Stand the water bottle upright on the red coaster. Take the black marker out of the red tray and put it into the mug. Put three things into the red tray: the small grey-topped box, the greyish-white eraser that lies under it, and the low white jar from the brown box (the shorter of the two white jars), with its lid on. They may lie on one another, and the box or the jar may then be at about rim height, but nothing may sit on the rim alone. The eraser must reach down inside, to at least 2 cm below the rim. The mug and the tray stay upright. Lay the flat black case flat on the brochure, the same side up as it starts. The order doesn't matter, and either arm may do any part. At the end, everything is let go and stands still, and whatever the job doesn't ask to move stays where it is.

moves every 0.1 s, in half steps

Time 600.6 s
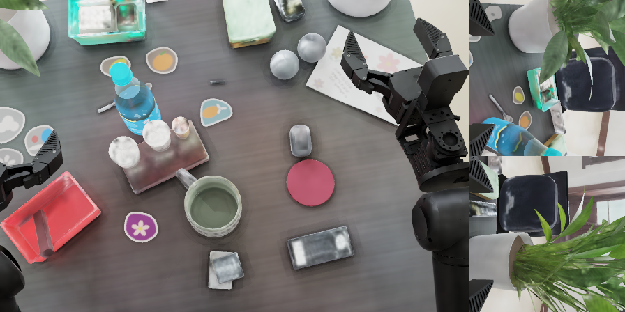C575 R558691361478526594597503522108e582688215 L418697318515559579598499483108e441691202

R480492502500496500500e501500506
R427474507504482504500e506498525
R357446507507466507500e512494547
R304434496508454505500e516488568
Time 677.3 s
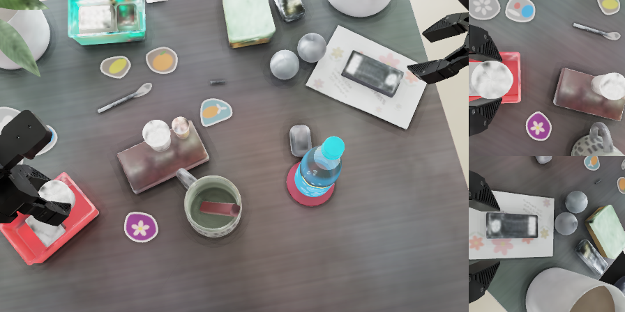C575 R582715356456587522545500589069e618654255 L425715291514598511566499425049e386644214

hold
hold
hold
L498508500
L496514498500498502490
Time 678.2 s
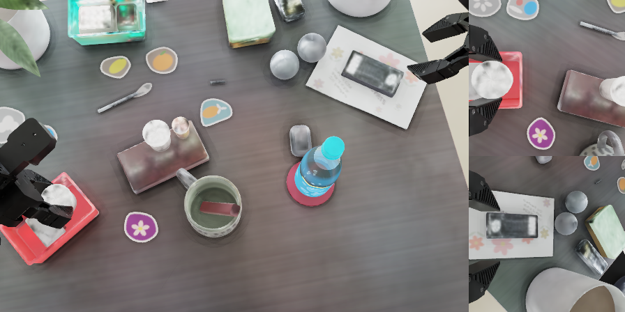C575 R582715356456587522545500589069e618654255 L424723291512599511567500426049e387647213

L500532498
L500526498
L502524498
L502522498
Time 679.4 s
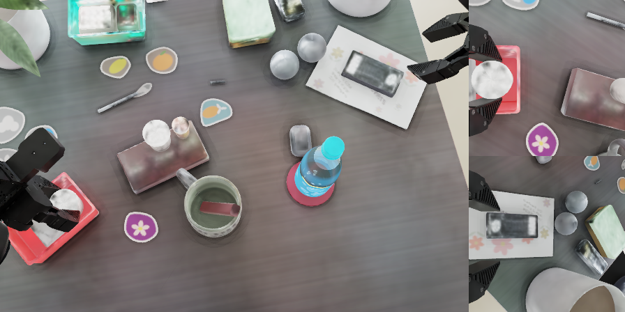C575 R582715356456587522545500589069e618654255 L424732291513598511567500426053e389650212

L500502500500498500507
Le498492504
Le498492504
hold
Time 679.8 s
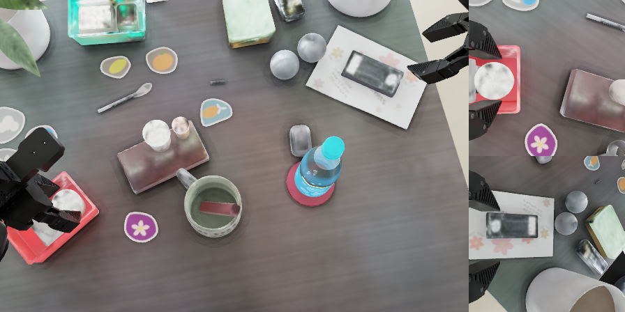C575 R582715356456587522545500589069e618654255 L424732291513598512567500426057e389650212

hold
hold
hold
hold
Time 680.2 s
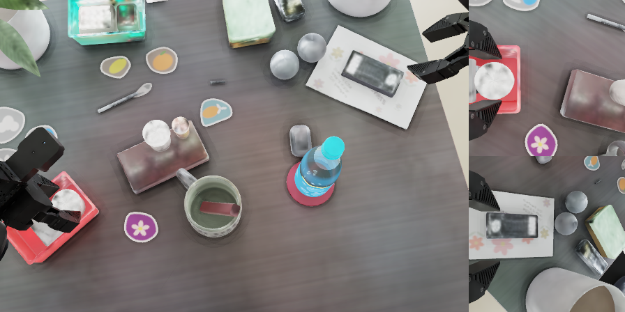C575 R582715356456587522545500589069e618654255 L424732291513598512568500426057e389650212

hold
L500490498
L500478498
L498454502
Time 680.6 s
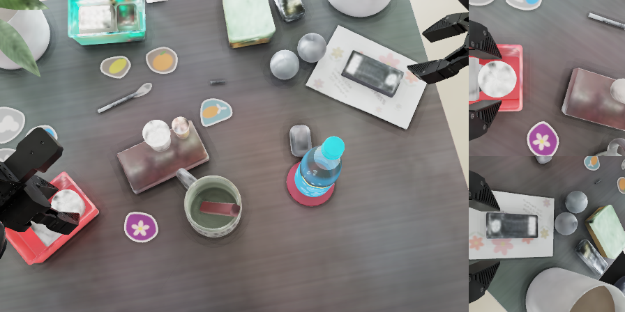C575 R582715356456587522545500589069e618654255 L424730290513599510568499427057e388648212

L495436506
L483424509
L475420506
L465424505
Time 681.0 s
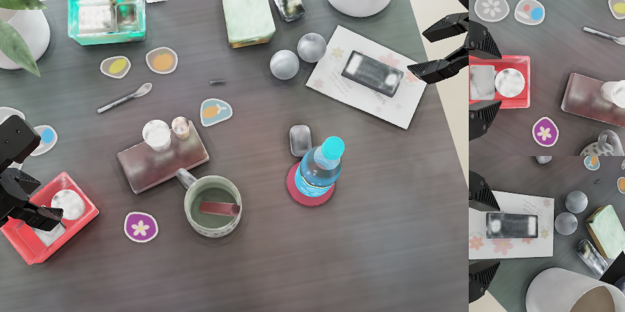C575 R582715356456587522545500589069e618654255 L420716290513599510568499427057e385640211

L464430503
L470446503
L476462504
L488480501
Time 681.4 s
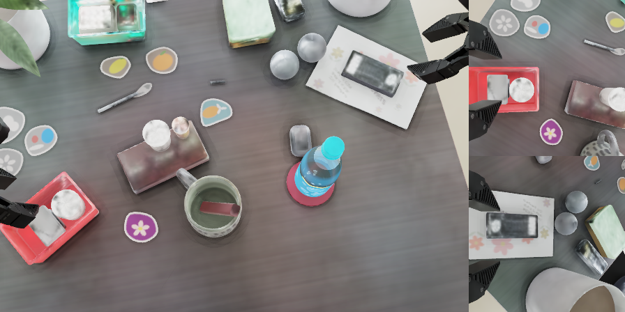C575 R582715356456587522545500589069e618654255 L415707290513599511568499426057e382633209

L494490503
L502496502
L500496502
L502496502
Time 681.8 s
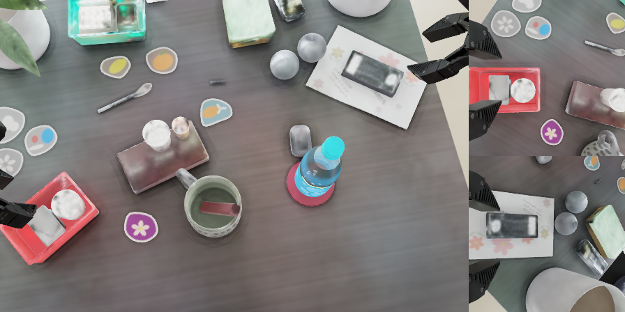C575 R582715356456587522545500589069e618654255 L414707290513599511568499426057e382632209

L500496504
L500496504
hold
hold
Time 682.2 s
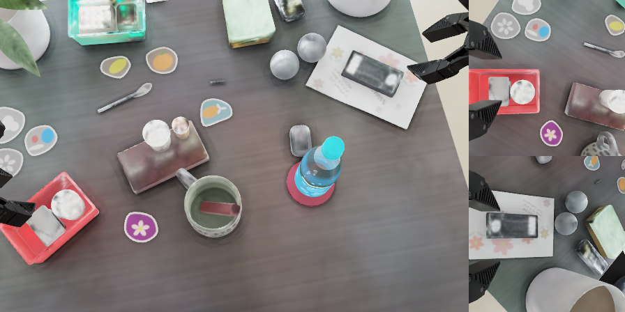C575 R582715356456587522545500589069e618654255 L414706290513598512568500426057e382632209

hold
hold
hold
hold
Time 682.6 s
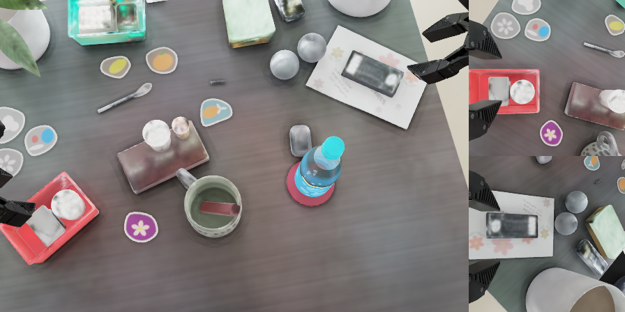C575 R582715356456587522545500589069e618654255 L414706290513598512568500426057e382632209

hold
hold
hold
hold
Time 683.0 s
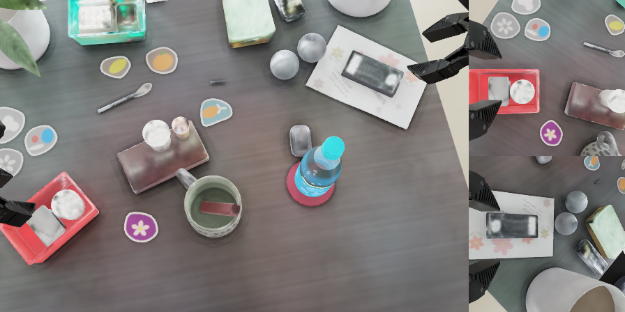C575 R582715356456587522545500589069e618654255 L414706290513598512568500426057e382632209

hold
hold
hold
hold
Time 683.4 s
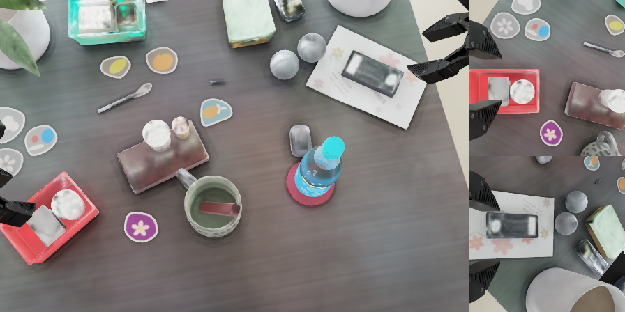C575 R582715356456587522545500589069e618654255 L414706290513598512568500426057e382632209

done
